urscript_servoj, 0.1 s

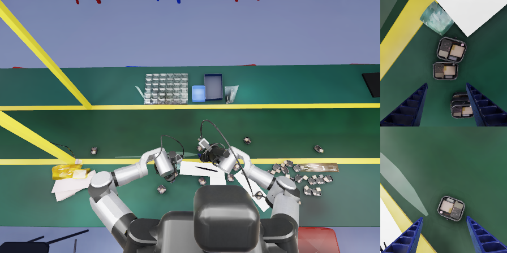R joints -46 -32 54 -86 -40 45 -79, 462 -3 40, 46 48 -75, 73 -68 1, 66. L joints -53 58 -65 -108 64 79 73, 306 203 50, 0 0 -100, -74 -68 0, 60. Camera 53 45 1259, 42 2 -91, 0 -100 -2
servoj([-0.8089, -0.5637, 0.9491, -1.5039, -0.6960, 0.7816, -1.3719]) # right
rq_move(92) # right
servoj([-0.9315, 1.0107, -1.1378, -1.8899, 1.1087, 1.3709, 1.2779]) # left
rq_move(107) # left

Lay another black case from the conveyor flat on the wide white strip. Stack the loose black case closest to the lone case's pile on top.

servoj([-0.7765, -0.5468, 0.9317, -1.4853, -0.6445, 0.7274, -1.3428]) # right
servoj([-0.9311, 0.9944, -1.1429, -1.8625, 1.1034, 1.3621, 1.2891]) # left
rq_move(108) # left
